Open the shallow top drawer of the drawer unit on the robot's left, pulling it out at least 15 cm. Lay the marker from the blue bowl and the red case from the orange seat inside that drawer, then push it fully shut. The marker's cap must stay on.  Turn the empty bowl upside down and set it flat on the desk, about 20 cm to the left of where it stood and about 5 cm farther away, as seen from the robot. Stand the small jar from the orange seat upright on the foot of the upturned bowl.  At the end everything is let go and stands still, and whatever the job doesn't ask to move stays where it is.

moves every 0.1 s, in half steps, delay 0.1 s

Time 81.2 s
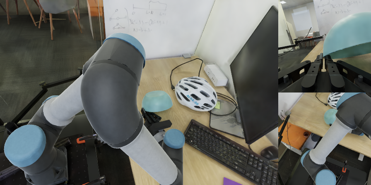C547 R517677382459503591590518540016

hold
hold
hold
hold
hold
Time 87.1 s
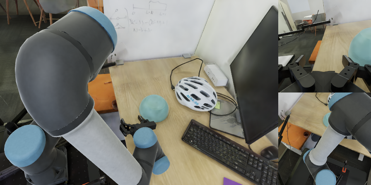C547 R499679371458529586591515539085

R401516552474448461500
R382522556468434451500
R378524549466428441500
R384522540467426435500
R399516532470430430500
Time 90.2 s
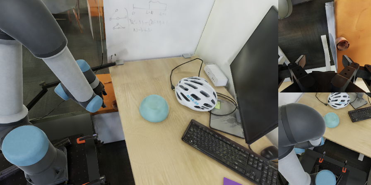C547 R462699410532594509490494599085

hold
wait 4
R504506510500500497500
R515522530499496493500
R525546559499490487500
R532570580498486483500
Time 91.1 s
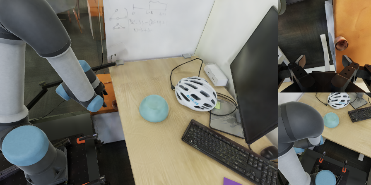C547 R465702415535593509488495599085

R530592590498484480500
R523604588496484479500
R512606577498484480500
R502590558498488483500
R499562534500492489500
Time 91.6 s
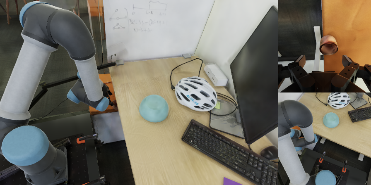C547 R469724433548587513476499597085

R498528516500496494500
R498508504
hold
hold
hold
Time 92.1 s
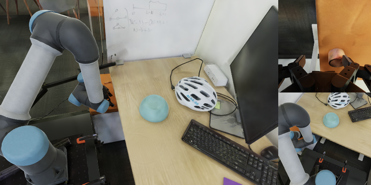C547 R469727435549586514474500597085

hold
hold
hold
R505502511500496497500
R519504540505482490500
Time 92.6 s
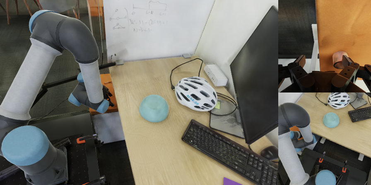C547 R469727435550586514474500596085

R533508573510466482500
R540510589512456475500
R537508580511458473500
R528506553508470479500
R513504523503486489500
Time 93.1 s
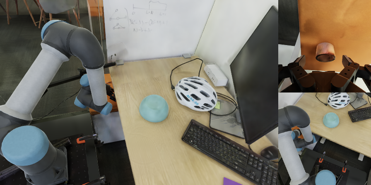C547 R476729452557574535447500585085

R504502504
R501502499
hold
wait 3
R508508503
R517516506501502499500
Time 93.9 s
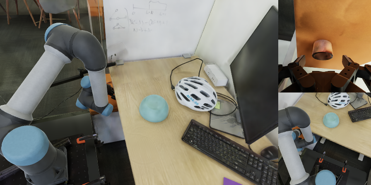C547 R477729452557574536446500584085

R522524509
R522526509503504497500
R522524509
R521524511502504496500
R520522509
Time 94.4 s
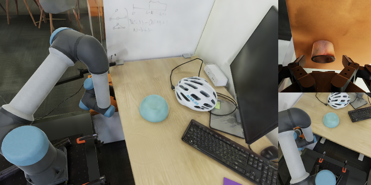C547 R482734455559572536448500586085

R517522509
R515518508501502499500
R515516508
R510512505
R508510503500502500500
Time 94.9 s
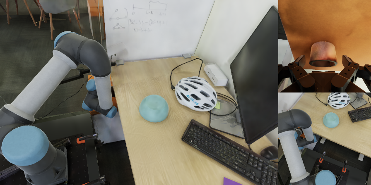C547 R486738457561571536449500586085

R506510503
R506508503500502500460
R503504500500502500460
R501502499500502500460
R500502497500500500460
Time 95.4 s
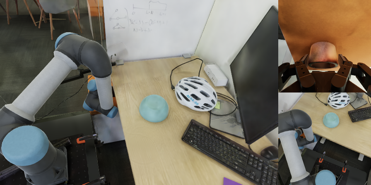C547 R486739457561571535451500587060

R499502499500500500460
R499502499500500500460
R500502500500500500460
hold
hold
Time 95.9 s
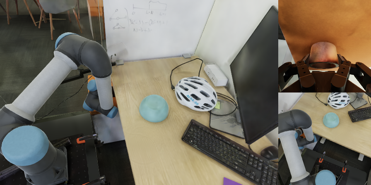C547 R486739457561571535450500587060

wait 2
R492492494
R483484491499498501490
R478476488499496501490
R480472491499496501490
R482472492499496501490
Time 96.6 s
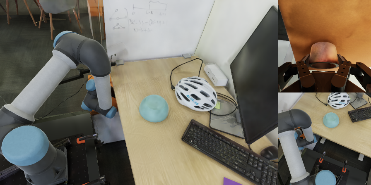C547 R483736454560572535449500586060

R490478498
R497486503
R501490504
R501490504
R501490504
R501490504
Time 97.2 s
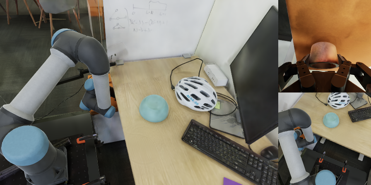C547 R482735454559572535448501586059

R501492504
R500496503
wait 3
R497492494501502501490
R488476473500510503490
R476454443500522506490
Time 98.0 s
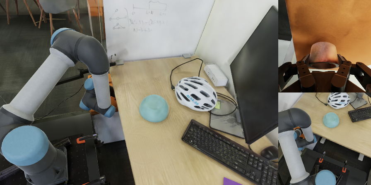C547 R481733453559573535449500586059

R463430411498534507490
R453414383498544507490
R500500500500500500490
R500500500500500500490
R528550559500480497490
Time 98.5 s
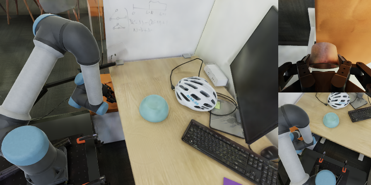C547 R479727446561573529458499591059

R498504489
R500504497
R500504497
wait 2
R496498487499504501490
R492494477499508501490
R491490470499510501490
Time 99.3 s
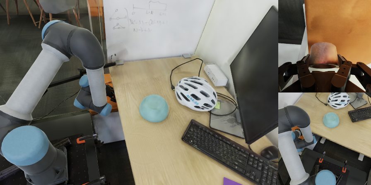C547 R478726443561575526462499593059

R492490474500510500490
R494490476499510501490
R492490477499510501490
R493490481499508501490
R492490483500506500490
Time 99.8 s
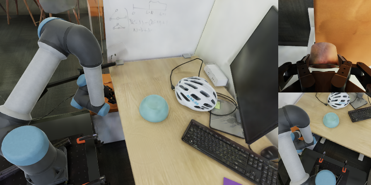C547 R476725438562575521469500595059

R493490484500506500490
R493490484
R496490487500506500490
R495492489
R496492490500504500490
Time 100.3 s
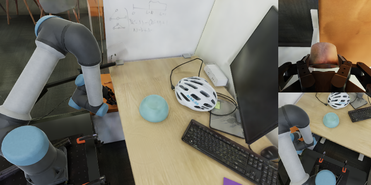C547 R475723435563575518473500596059

R496494493
R496494493500504500490
R496494493
R497494491
R499494493499502499490
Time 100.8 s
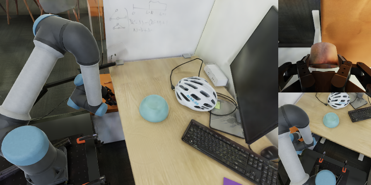C547 R475723433563576517474500597059

R497494494
R497494494
R499494496501502499490
R499496496
R499496496
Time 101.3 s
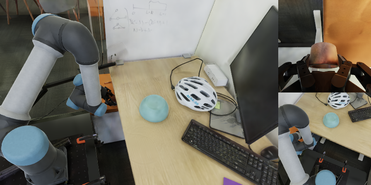C547 R474722432564575515476501597059

R497496494500502500490
R497496494
R499494496
R499496496500502500490
R499496496
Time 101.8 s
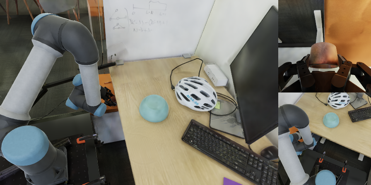C547 R474722431564575515477501597059

R497496494
R497496497
R499496499
hold
hold
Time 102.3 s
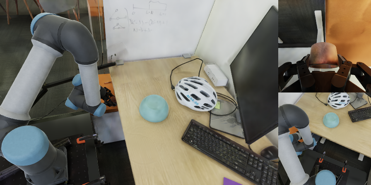C547 R474721430565575514478501598059

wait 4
R498492489500506500490
R490478460499516501490
R480458417499528501490
R470440377500540500490
R463428353502546496490
R461424342500548492490
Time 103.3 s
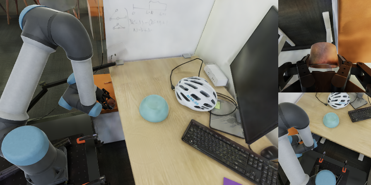C547 R469711411566575499501501600059

R462430349499542490490
R468442373499534490490
R478462416500522494490
R490484463500510497490
R496498490
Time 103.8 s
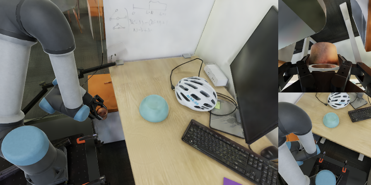C547 R463700386568571483524500597059

hold
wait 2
R506492500
R520466506
R538426511
R553390510500502500490
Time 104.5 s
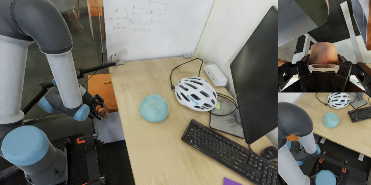C547 R466695387568571483524501597059

R561366503
R560356490501504499490
R550362480
R538384476
R522424482
